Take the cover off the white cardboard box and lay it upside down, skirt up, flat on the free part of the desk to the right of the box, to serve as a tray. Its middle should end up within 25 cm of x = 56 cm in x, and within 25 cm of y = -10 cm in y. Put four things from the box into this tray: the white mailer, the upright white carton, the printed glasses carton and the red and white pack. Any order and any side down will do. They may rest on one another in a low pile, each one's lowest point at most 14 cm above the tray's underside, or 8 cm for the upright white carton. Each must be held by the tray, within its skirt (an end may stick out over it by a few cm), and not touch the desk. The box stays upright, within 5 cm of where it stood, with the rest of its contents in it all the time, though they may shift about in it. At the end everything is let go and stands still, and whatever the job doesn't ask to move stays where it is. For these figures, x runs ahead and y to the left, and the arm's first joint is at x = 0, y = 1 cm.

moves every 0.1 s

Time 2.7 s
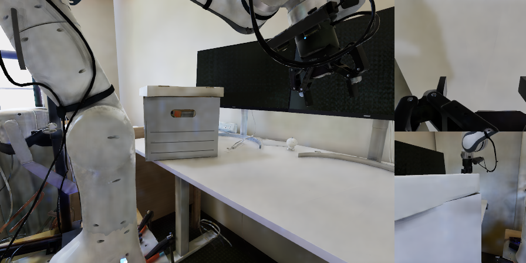C511 R577506358526596488454524585088e443439338

R489499506504499504500
R478499511509497509500
R457497522517494517500
R441492529523491523500
R430487534528489527493
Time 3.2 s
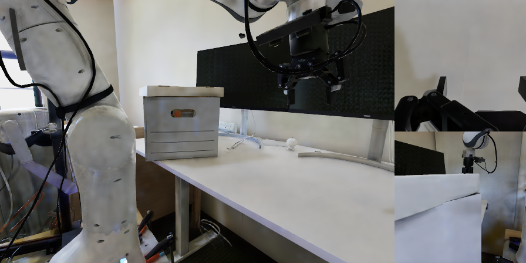C511 R565508365509600504449501586087e442439336

R426485537530488528493
R425485538531487528492
R425487539532487528500
R426487539532487529495
R426488538532487529500
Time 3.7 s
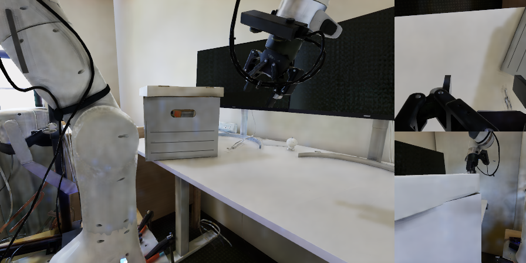C511 R536504378468586539448450569077e441440330

R425489538532488529494
R425491538532488529500
R424491538532489529494
R424490537532489529500
R424490537532489529493
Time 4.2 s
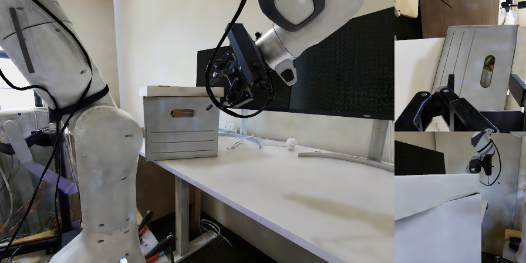C511 R512501391437552558466415540069e443441327

R424489537532490530495
R424490538530491528500
R425491539528492526500
R425492541520495517500
R424492543513497510500
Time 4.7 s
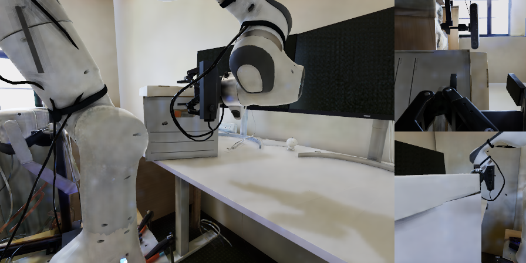C511 R482499407419503559499400504064e444441324

R432492539507499503500
R441493534503501499500
R461494521501502498500
R478494511500503499500
R490495504500503499500
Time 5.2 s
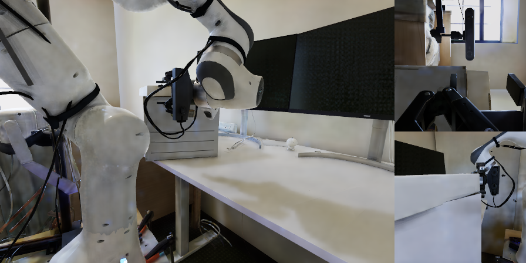C511 R466498417418500557500400500064e435445319

R496495503
R498496503
R498497504
R498497503
R498498502
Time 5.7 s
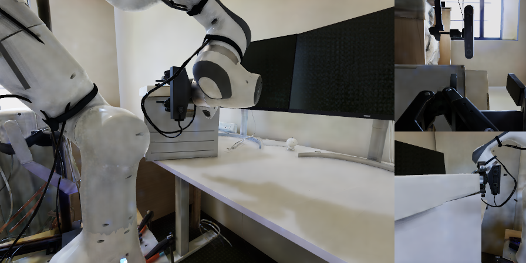C511 R465497417419500559500400500064e433446317

R498499501
hold
hold
hold
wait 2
R497499511500501501500
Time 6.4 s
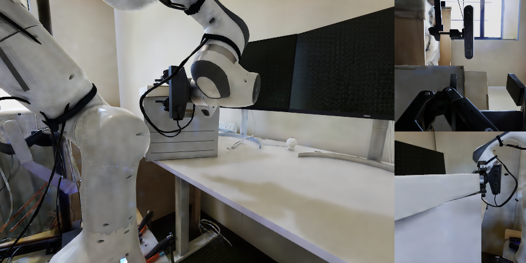C511 R465497418419500559500400500064e432446316

R493499523
R488499532500502500500
R484500535
R484500529499501500500
R485500522
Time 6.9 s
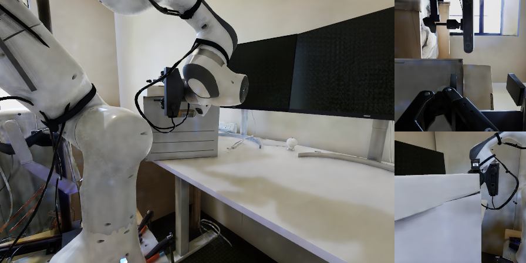C511 R460496429420499561501400500064e433446317

R487500515
R486500512
R485500511
R484500511
R488500507
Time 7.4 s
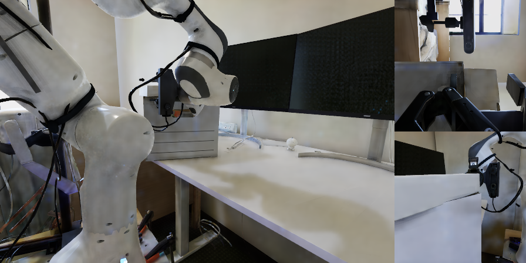C511 R455496434421499561501400500064e433446316

R493500503
R498500500500501499460
R500500499500501499460
R500500499500501499460
R499500499500500499460
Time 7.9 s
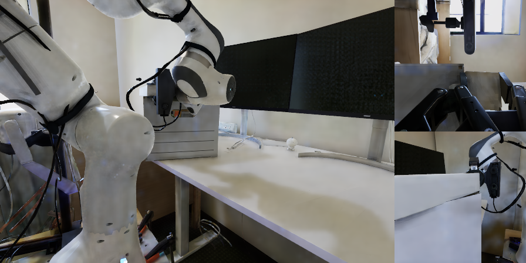C511 R454496435421500561500400500042e432447315

R500500500500500500460
R500500500500500500460
R500500500501500500460
R500500500501500500460
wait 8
R503487498
R504474497
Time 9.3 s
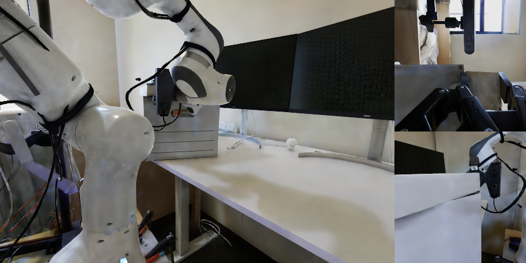C511 R453496435421500561501400500041e431447315

R517464485500500501490
R529457473
R547457456497500504490
R560461445496500505490
R568466440496499506490
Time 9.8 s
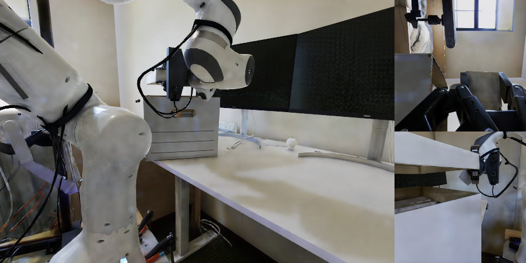C511 R467482424423497564502400498041e429449313

R571470439495499506490
R575475443494498507490
R578480446493497508490
R583485450491496511490
R587489453490495514490
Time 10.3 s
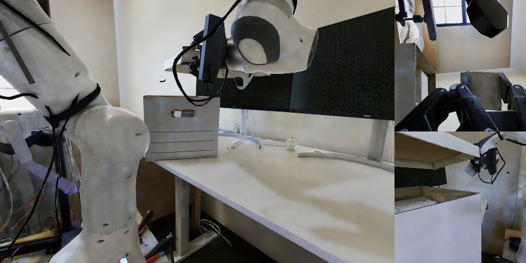C511 R493470402425490566512401498041e441445318

R591494458488494517490
R593499462487493518490
R595501466487493518490
R597501469487493518490
R597503471486493518490
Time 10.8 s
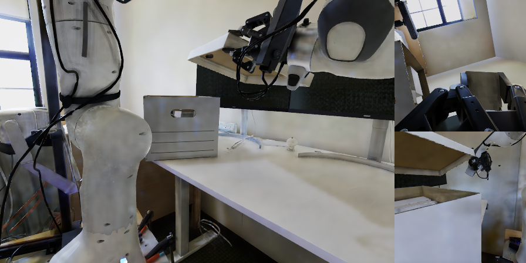C511 R520465387428477565531405502041e467440337

R597505471485492518490
R597507469485492518490
R596508465485492518490
R593507463485491519490
R589506463486490519490e575562468
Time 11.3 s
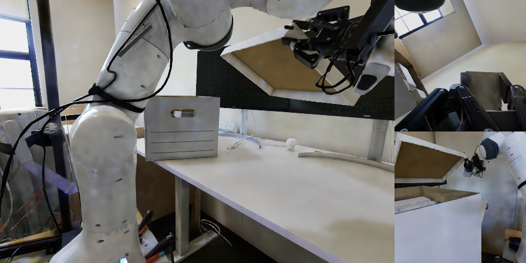C511 R556462376434467567552415509041e503455354

R576505469483489525490e554551461
R566505476481489531490
R559504486479490537490
R556503493478491540490
R554505499478492543490
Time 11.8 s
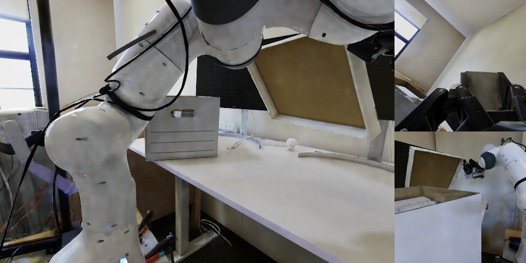C511 R581462365445455570579444526041e516468341

R553507501478493544490
R549512502478493545490
R547516502479493546490
R545526503480496547490
R545535504480499548490e494493495
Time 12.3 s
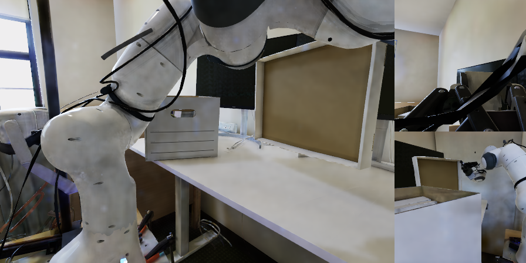C511 R601465364470451582593504537041e517469337

R540547507480501548490e490489498
R534555509479502548490
R529558511479503548490
R525560512479503548490
R523561513479503548490
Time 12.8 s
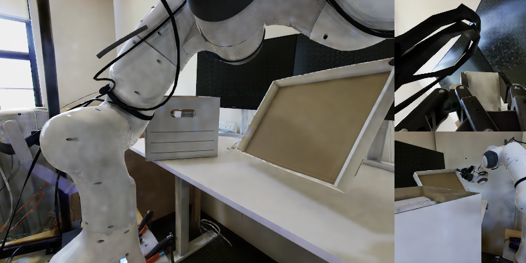C511 R616485365499464593577559524041e515467337

R522563514479504548490
R519565514479504548490
R516567513479504547490
R512576512481504542490
R509585510483503536490
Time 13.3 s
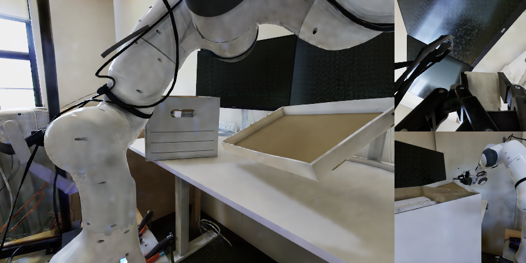C511 R625508368517491598538593502041e514465341

R505593509485503532490e510510509
R503598508486502530490e515517508
R501587506489501525490
R500572506492500519490
R499558505494499513490
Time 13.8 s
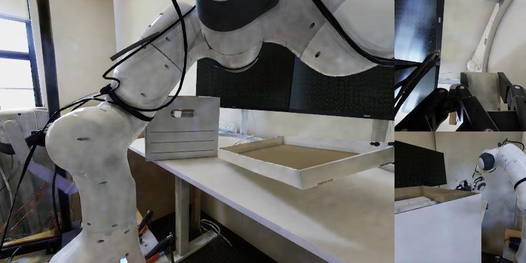C511 R627537369521508597512599489041e518470343

R498549505495499509490
R498541504491498508514
R499536504487498507500
R499532505483498507515
R498531505479497507508
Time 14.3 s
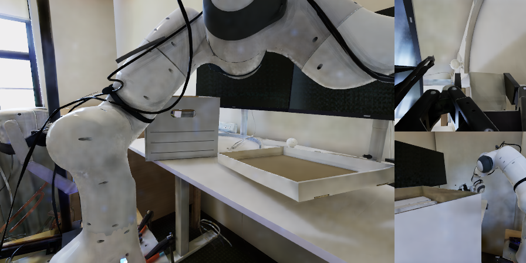C511 R627549369522518596506598481055e520472345

R497529504477498507500
R496527503477498508500
R496519502482499507500
R495512501488499506500
R494509499492499505500
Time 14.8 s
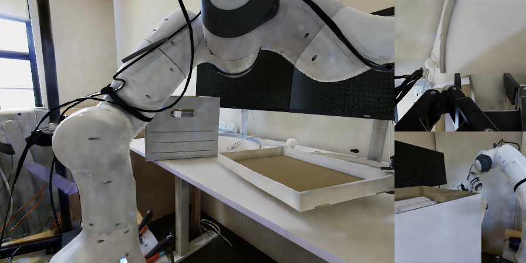C511 R628555370520535591504593463055e519471349

R493508498494499505500
R494508498495499505500
R494508499495499505500
R495506501496499504500
R497504502498500502500
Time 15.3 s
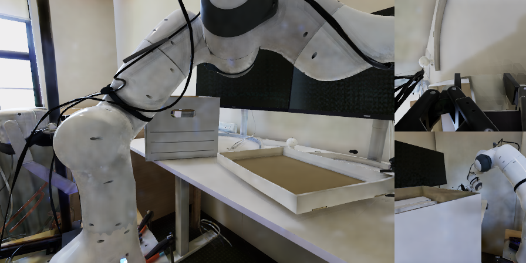C511 R627556370518540590501591460055e519471350

R498501502
hold
hold
R499500499
hold
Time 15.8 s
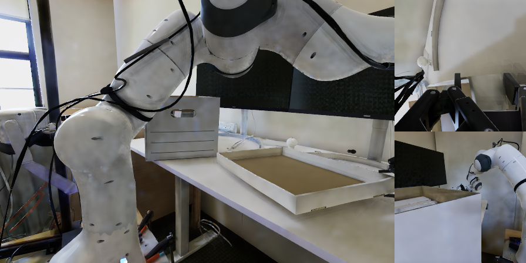C511 R626557370518540590500591459055e518470351

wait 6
R498500490
R496499480
R495489475498498501505
R494479474496496502505
R491454482490492506506
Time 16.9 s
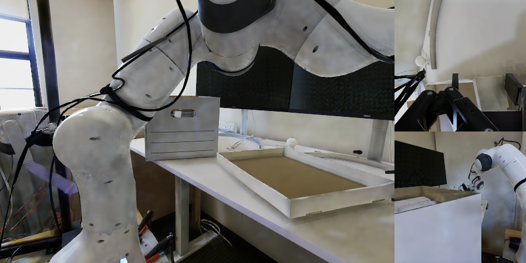C511 R625555363518543588499590456061e517469349

R490433491486489509500
R477426510482483507500
R465428526480478503500
R451443541480476500500
R443455549481475498500
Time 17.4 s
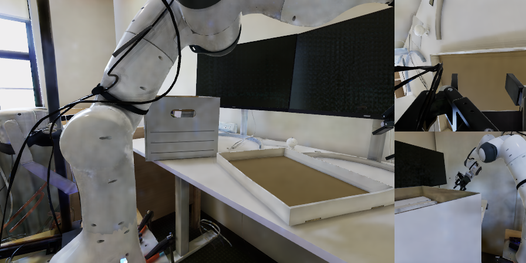C511 R615529369497562578510578438062e506458352

R438464551482475497508
R434467550484476496508
R434467548484477495506
R435465547484477494500
R435464547485478494500
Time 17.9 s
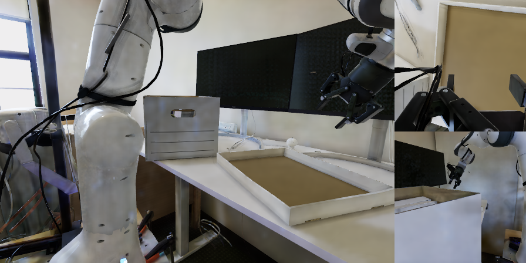C511 R593516387479577560535563431070e489447355

R435464547485478493500
R435466547485478493500
R434468546484477493500
R433470545485477492500
R432473544485477492500
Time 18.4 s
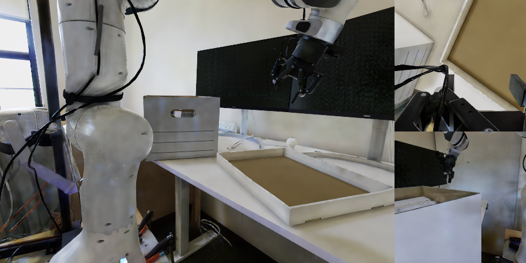C511 R568503405472589535562545436070e472440350

R430475541488478491500
R428477539490478490500
R426480536492478489500
R425482534494478488500
R425485533494478488500e463499481
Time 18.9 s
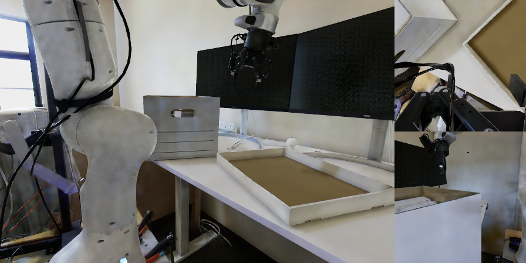C511 R537493424478597514587526459070e458438342

R427487533495478487500e465500485
R429489533495479487500
R432491533495479486500
R436493538495479486500
R438494544495478486500
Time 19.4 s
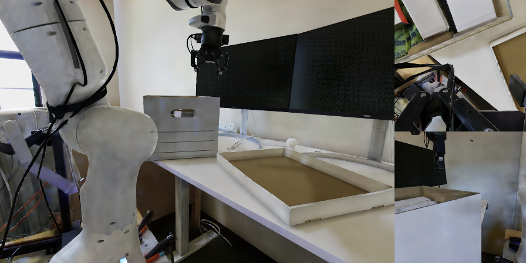C511 R509488437491599504598510485070e447439337

R444496555496479490500e496499522
R450499564497481493500e505498536
R463501573498483497500
R474502581498484500500
R487503577498487502500
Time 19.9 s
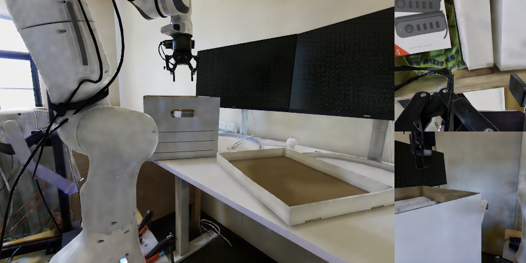C511 R483487459502600501599498513070e446438345

R493504571498489502500
R501502551499493502500
R505500534499496502500
R507497520
R508495512
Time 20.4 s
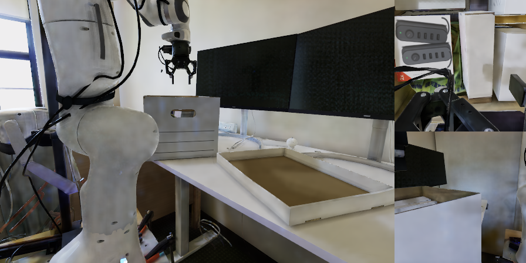C511 R481489472501600501598499521070e452439357

R507496509
R506497507
R505499506
R504501503
R503501501
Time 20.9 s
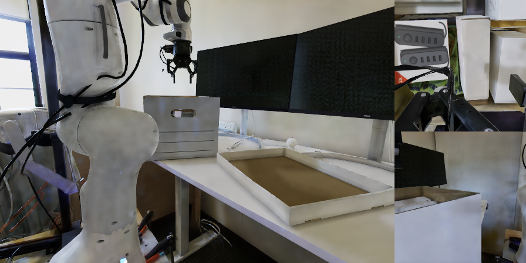C511 R482488474501600501598499521070e454439359

hold
R501499498
R500498497
R500498497
R500499498
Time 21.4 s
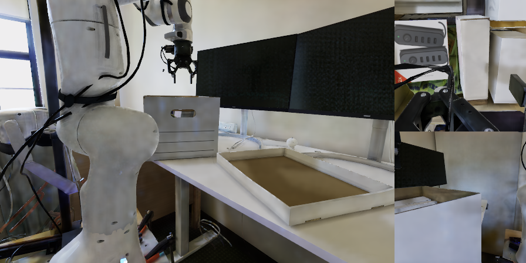C511 R483488475500600500598500521070e455439360

R500500498
R499500498
R499500498
R499500498
R499500498
R499501498
R499502498
R499502498
R500502499
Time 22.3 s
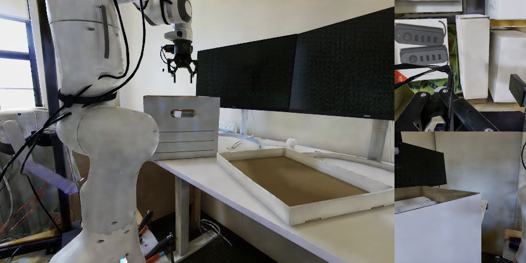C511 R483488474500600500598500521070e454439360

hold
hold
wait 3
R500512500501499502500
R501523499502498504500
R502539497503496507500
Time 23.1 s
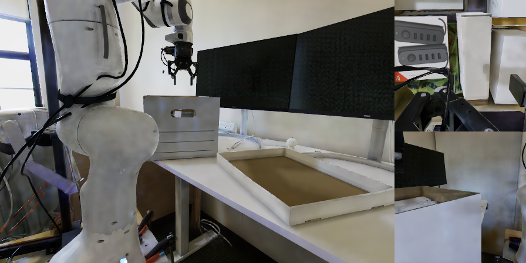C511 R483490473499600499598501522070e454439359

R503550496504495509500
R502551495505495508500
R501548495505496507500
R498539497504498505500
R496533498503499503500
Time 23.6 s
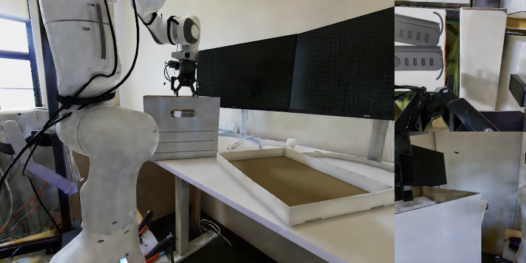C511 R484508472490599501595509528070e454439357

R495528500
R495526502
R495517503
R495509503
R495502504502501500460
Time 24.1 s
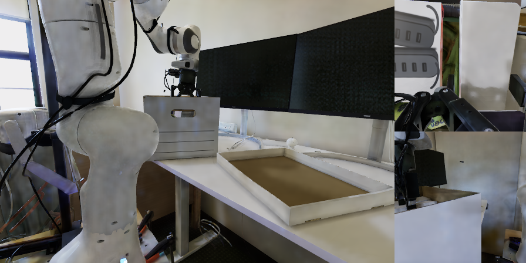C511 R484518471489599501595510529070e454439356

R495499505502501500460
R495498505502500500460
R496499505502501501460
R496499504502501501460
R498500503501501501460
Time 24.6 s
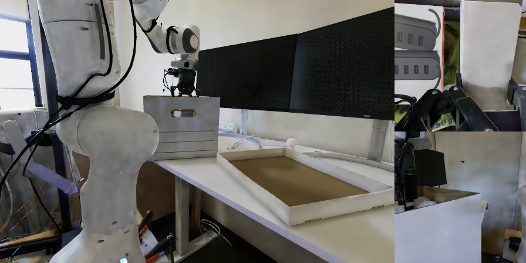C511 R483517472489599503595510529053e453439356

R499500501501500500460
hold
hold
hold
hold
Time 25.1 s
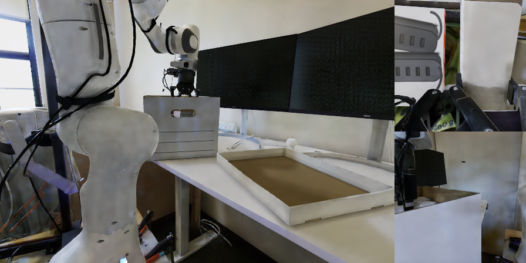C511 R483517472489599504595510529053e453439356

hold
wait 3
R500487500
R500473500
R500451500
R500433499
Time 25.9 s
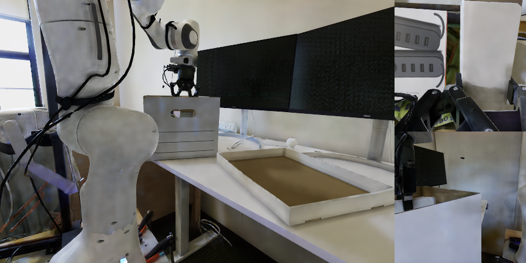C511 R483511472489599505595509529053e452438355

R501417499
R502409499
R521420489497501500490
R539433479496502500490
R561461467496502499490
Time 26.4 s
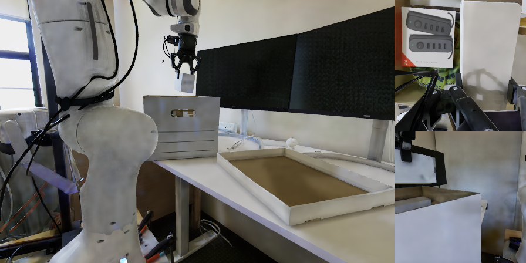C511 R487482468490599507595508530053e453438354

R576483459496501498490
R582498454495500498490
R581504450495500498490
R578505448495500498490
R576505447495499497490
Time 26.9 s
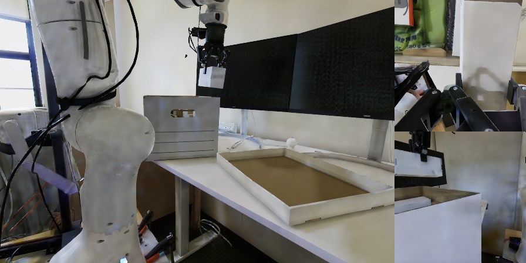C511 R517479452492600506596506528053e456438352

R575505447495499497490
R575505447495499497490
R575509448495499498490
R576513450496499497490
R572530457496499497490
